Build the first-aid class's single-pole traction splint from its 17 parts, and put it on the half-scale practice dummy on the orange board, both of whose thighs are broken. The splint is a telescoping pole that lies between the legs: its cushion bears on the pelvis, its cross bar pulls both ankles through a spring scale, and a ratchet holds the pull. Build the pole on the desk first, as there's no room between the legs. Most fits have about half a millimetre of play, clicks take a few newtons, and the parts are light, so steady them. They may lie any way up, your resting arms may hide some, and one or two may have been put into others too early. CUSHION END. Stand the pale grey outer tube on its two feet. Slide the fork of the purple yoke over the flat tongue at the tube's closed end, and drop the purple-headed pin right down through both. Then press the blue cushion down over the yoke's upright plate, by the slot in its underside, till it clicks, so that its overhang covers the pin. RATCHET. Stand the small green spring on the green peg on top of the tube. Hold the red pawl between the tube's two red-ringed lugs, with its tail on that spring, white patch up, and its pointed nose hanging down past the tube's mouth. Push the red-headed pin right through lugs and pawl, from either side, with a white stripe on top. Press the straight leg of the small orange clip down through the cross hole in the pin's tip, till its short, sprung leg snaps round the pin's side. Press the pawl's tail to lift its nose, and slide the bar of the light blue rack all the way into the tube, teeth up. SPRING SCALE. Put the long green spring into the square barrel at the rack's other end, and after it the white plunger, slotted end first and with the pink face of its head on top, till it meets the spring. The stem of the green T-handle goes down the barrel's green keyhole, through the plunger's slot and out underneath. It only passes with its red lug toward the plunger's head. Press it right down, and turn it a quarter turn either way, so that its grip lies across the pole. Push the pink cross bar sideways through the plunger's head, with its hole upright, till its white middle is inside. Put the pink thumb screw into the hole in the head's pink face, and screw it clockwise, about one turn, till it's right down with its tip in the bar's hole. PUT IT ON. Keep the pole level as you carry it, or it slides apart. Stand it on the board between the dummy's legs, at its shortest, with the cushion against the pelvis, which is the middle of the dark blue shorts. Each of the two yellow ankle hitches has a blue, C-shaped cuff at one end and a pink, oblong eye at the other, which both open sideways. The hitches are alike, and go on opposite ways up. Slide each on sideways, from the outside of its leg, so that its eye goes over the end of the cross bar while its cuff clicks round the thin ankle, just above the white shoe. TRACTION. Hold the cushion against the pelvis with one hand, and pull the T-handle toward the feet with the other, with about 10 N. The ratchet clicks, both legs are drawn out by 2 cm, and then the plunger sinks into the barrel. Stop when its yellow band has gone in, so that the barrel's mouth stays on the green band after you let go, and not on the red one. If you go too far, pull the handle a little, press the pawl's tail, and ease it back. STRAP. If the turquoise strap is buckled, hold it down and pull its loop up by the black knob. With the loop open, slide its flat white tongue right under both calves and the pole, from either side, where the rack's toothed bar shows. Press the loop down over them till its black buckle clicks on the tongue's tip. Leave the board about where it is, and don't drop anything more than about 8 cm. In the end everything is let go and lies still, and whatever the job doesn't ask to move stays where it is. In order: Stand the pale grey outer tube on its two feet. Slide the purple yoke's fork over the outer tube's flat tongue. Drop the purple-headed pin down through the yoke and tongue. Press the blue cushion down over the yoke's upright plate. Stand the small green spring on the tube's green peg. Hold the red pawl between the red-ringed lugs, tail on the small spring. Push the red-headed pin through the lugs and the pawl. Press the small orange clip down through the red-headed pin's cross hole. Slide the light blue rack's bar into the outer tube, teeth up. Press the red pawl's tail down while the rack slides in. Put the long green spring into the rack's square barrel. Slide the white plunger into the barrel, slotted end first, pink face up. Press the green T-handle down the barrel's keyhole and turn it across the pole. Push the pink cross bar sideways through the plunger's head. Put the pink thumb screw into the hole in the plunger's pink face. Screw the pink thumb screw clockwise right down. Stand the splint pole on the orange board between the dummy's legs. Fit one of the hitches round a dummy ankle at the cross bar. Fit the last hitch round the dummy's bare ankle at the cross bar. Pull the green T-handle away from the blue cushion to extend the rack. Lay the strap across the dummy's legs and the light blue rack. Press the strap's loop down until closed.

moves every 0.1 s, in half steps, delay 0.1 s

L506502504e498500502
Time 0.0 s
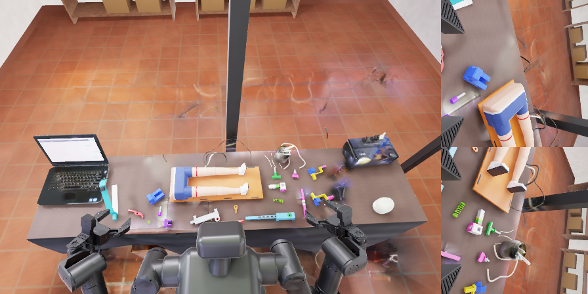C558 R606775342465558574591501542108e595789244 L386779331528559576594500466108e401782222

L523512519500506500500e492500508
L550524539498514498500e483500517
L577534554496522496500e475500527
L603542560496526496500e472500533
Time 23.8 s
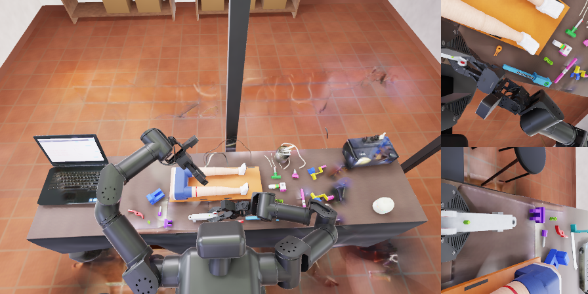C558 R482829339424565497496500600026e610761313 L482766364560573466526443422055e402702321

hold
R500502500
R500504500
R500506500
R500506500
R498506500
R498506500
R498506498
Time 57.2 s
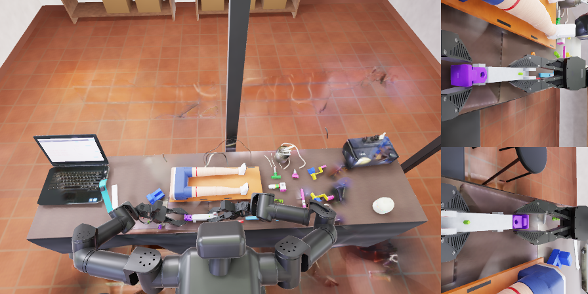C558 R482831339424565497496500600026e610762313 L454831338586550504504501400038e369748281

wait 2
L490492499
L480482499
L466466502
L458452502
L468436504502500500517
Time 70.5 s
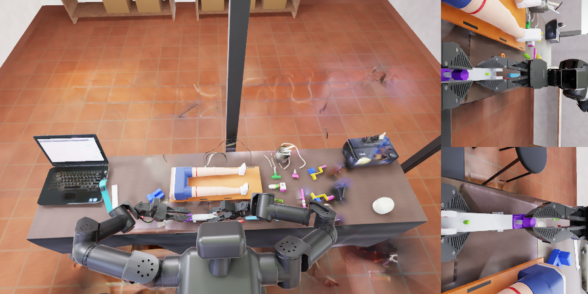C558 R482831339424565497496500600026e610762313 L460817339594535504505500400016e370744287

L498508498
L498508498
L500508498
L500508498
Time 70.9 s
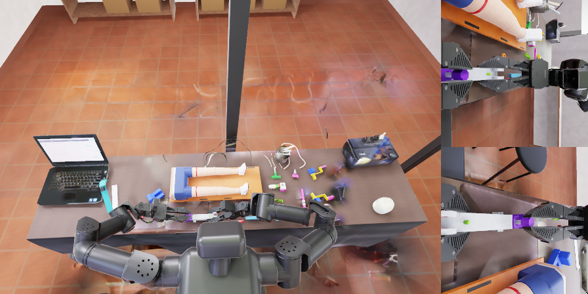C558 R482831340424565497496500600026e610762313 L460819339594535504505500400016e370745288

L500508498
L500508498
L500508498
L500508498
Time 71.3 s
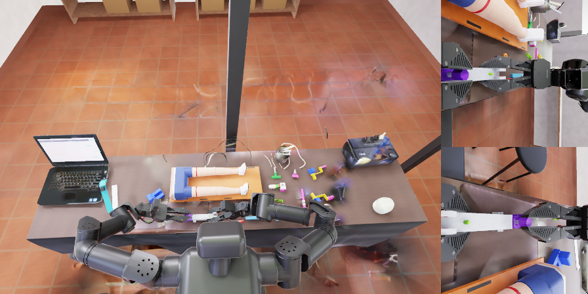C558 R482831340424565497496500600026e610762313 L460820339594535504505500400016e371745288

L500508498
L500506498
L498504500
L498504500
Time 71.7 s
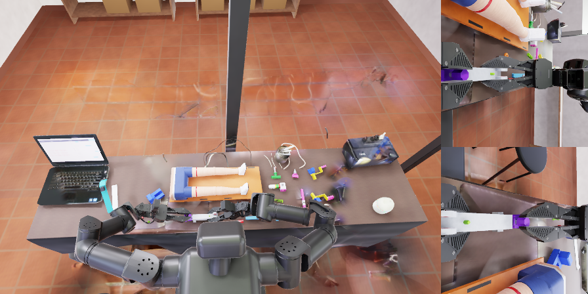C558 R482831340424565497496500600026e610762313 L460821339594535505505500400016e371746289

hold
hold
hold
hold
L500500498500500500514
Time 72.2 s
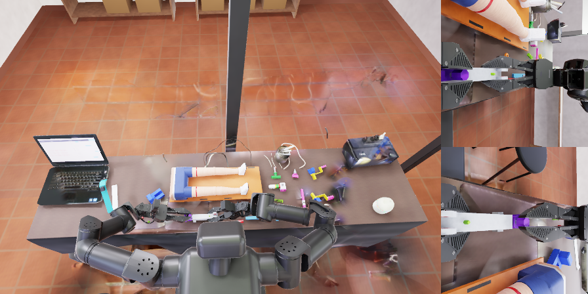C558 R482831340424565497496500600026e610762313 L460821339594535504505500400016e371746289

L500500498500500500509
L500500498500500500507
hold
hold
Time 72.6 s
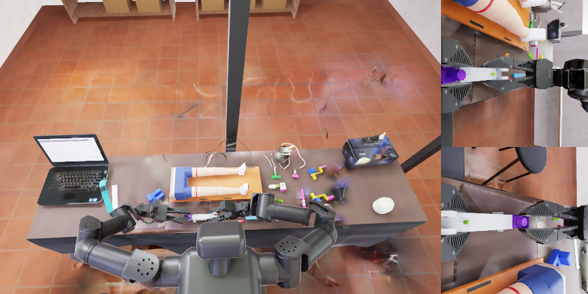C558 R482831339424565497496500600026e610762313 L459821339594535504505500400023e371746288

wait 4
L492488500
L484478501
L474460503
L468446500
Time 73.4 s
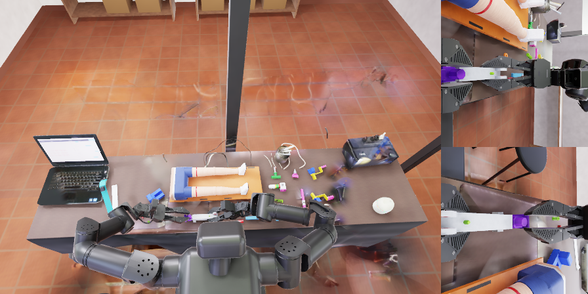C558 R482831339424565497496500600026e610762313 L456817338594535504504500400023e369744284

L476428505502500500532
L490418505502500500532
L500444506502500498524
L502476504502500498509
